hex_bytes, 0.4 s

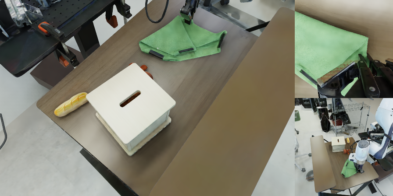R 142 511 558, 0 100 0, 48 0 88, 9. Camera 535, 0 89 45, 100 -1 0

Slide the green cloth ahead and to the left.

9238EA80D800800800FFC
